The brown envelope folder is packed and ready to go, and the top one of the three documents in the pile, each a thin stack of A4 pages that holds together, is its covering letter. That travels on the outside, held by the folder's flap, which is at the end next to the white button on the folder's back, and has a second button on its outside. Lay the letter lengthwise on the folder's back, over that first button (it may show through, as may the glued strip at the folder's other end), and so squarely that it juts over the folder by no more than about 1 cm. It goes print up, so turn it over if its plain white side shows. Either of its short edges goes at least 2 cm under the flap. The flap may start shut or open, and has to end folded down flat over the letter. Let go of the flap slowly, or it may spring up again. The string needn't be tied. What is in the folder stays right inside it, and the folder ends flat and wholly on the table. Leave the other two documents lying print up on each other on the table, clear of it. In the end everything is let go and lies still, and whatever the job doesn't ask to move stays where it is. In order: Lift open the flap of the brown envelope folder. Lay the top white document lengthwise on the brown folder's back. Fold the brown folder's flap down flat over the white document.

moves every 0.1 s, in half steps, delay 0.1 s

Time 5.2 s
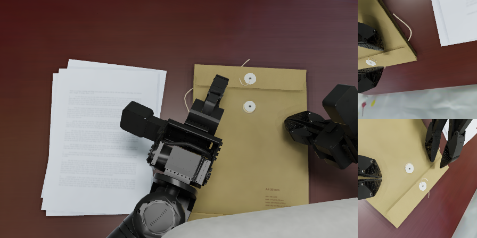C575 R556712305457579544571499570000e615641204 L523709325531561572525421556030e448657214

R497512494 L498508500
R497512494 L500508500e478500524
R497512494 L500508500e475500529
R497512494 L502506500
R498510496 L502508498
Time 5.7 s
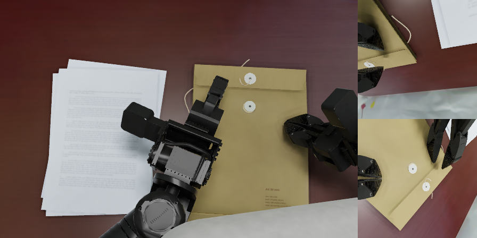C575 R556714305457579544571499570000e615641203 L524711325531561573525421556030e445657218

R497508494 L500508498
R499508494 L498506496e491500509
R499508494 L498506496e491500509
R499508494 L500506496
R499508494 L498506496
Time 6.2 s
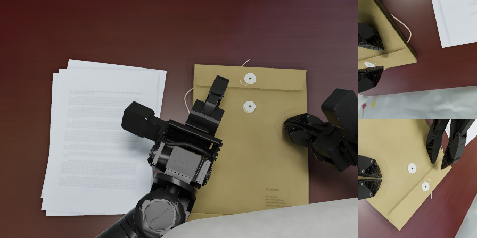C575 R556714305457579544571499570000e615641203 L524711325532561573525421555029e444657219

R499508494 L498506496
R499508494 L498506496
R499508494 L498506496
R499508494 L500504498
R499508494 L500504498
R499508494 L500504498
R499508494 L500504498
R499508494 L500504498
R499508494 L500504498
R499508494 L500504498
R499508494 L499504506
R499506494 L500502516
R499506494 L500502518
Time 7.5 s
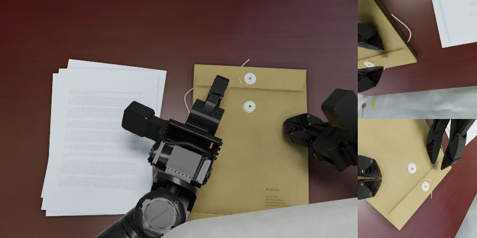C575 R556714305457579544571499570000e615641203 L524711325532561573525421555028e444657220

R499506494 L498502518e493498527
R499506494 L498502516e489498529
R499506494 L495500515
R499506494 L496484518
R499506494 L496470524
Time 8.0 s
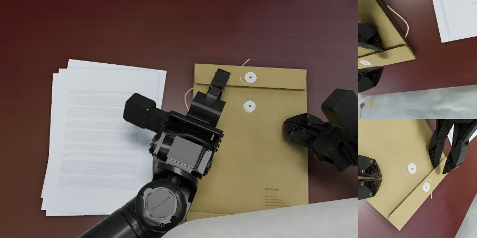C575 R556714305457579545571499570000e615641203 L525711329532562572525421556028e444657225

R499506494 L497462534
R499506494 L502456540
R499506494 L504464540e495496537
R499506494 L506470540e496496539
R499506494 L505478536
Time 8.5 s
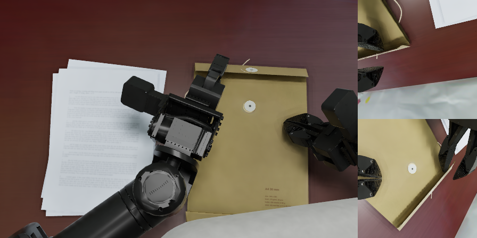C575 R556714305457579545571499570000e615641203 L524706335531563571525422557028e443656231

R499506494 L505484530
R499506494 L506488522
R499506494 L504486518
R499484494 L505458512502516498500
R499462494 L507430507502532498500e429476539
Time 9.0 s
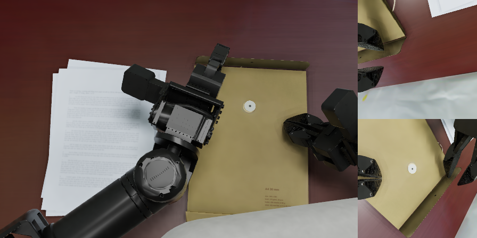C575 R556714304457579544572500570000e615641203 L525705339533563570527423557028e443656235

R498464500 L496438518508520497500e447482531
R498482504 L496466517508506499500
R498496500 L504486504
L506486503
R500496500 L507488505
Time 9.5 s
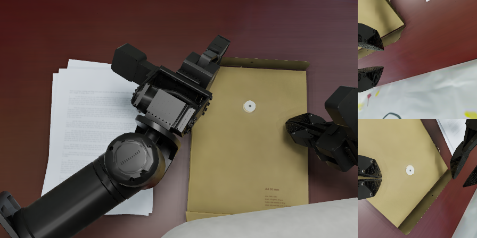C575 R556710304457579544572500570000e616641203 L524698340541562566533422553028e435653239

R500496500 L507488505
L504490504
L504492502
L502496502
hold
hold
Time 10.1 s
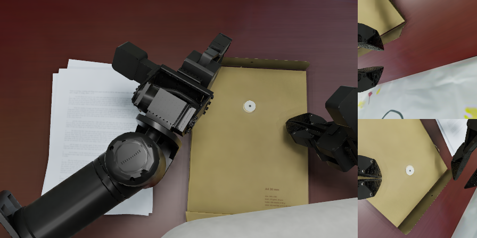C575 R556710304457579544572500570000e616640203 L525697340542561567533421552028e435653239

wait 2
L498500500e500500498
L492500503502502500500e495500492
L482498506504502500500e489500487
L471500507506504501500e482498480
L460500506510506503500e477498472
L450502505512508503500e470496465
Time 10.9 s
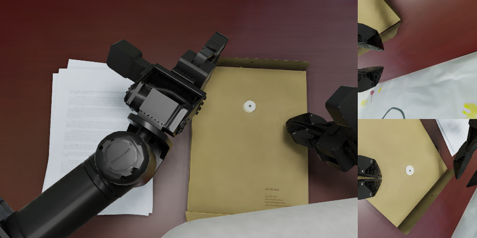C575 R556710304457579544572500570000e616640203 L522696341544558568535419547028e432653236

L444506499511510505500e466494461
L433508494511512507500e464490457
L428508487513516507500e459488454
L419512478513518509500e457484450
L415514468511518511500e455480450
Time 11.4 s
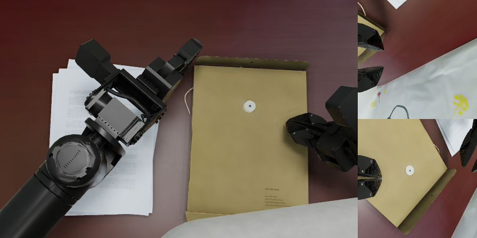C575 R556710304457579544572500570000e616640203 L509697338552552568544416532028e424651226

L413518454509520513500e455474450
L412520440506524516500e453470450
L409524428502528516500e453466450
L404522421500528516500e455462452
L401522409498528516500e455458454
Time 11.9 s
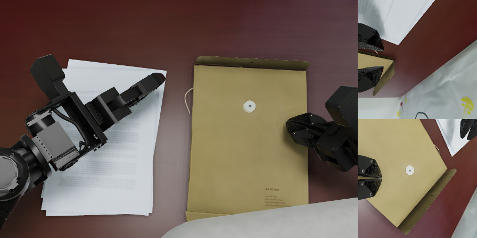C575 R556710304457579544572500570000e616640203 L490701323562555557558420514028e413644214

L404520399494530517500e456456456
L403520393490530517500e458454462
L403514391487528515500e461452466
L405508389483526516500e465452469
L407502390481524514500e467454475
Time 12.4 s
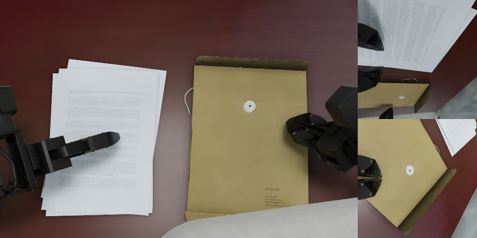C575 R556710304457579544572500570000e616640203 L468706294567567532570429502028e403633204

L414494396481522514500e470456479
L418490403481520514500e474458482
L430486416483518510500e479462486
L437486430485514509500e481468490
L448486443489510507500e487472489
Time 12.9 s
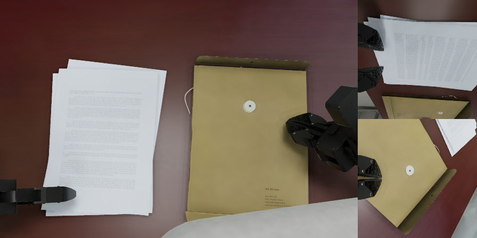C575 R556710304457579544572500570000e616640203 L449704268564576507577436500028e396623200

L464488459490506505500e489480493
L478492476494504505500e494488497
L489496493e496494500
L496498498
hold
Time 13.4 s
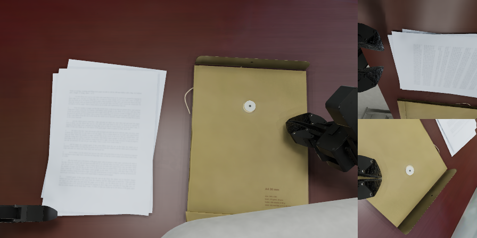C575 R556710304457579544572500570000e616640202 L443702260562579500579438500028e394619198

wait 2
R473498487502492502500 L498502502
R447496471502482504500 L500506502
R446500465500482504500 L500508500e481470508
R449500467500484504500 L500508500e475462510
R442498465502482504500 L497512490
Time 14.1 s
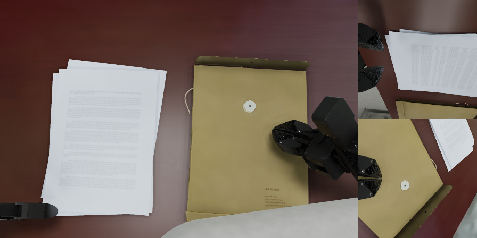C575 R547709299451577540564501577000e616640202 L443703262562579501579438499028e393617199

R449500469502484504500 L499510494
R449500469500482504500 L500508498e483474512
R442500465500480504500 L500508500e481468514
R447498473502484502500 L497510490
R447500471502484502500 L499510494
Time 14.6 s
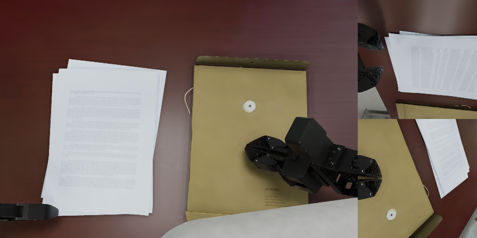C575 R533709291442575533551502586000e616640203 L443705261562579500579438499028e389611201

R439500468502480504500 L498510498
R445500471503482506500 L500508500e493488509
R447502471502484504500 L500508500e493488509
R443504467502482504500 L499508494
R445502471500484504500 L500508496
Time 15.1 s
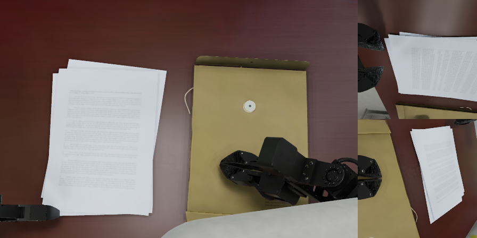C575 R522709284437573526539501592000e615641204 L443706261562579500579438499028e388609203

R449506473500484504500 L498510500
R441506468502480504500 L498510502
R447506471502484504500 L500508500
R445504471502484504500 L500508500
R447506471502482504500 L500508500
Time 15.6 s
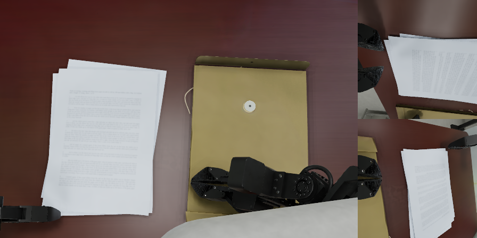C575 R506710275430570515522501597000e611644208 L443708260562579500579438500028e388610203

R447504473500484504500 L498508500
R473506487500492502500 L498506502
R477502490502492502500 L498504502
R477506488502492500500 L500504502
R471502487500492502500 L500504500
